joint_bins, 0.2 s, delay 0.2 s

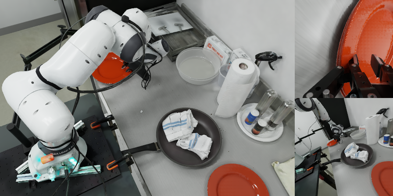R joints 19 68 16 -87 36 133 -49, 433 443 37, -48 49 -73, -52 50 69, 25. Camera 105 -470 1064, 27 52 -81, 89 -46 0

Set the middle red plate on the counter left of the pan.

126 128 126 131 127 124 128 76
